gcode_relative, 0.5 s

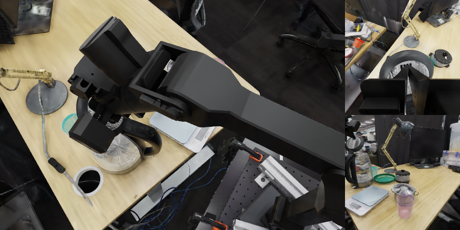R 432 199 326, 67 34 -66, 46 -89 1, 0. Camera 169 228 698, 35 -29 -89, -64 -77 0

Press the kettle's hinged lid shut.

G91 G1 X7.6 Y5.7 Z-25.5
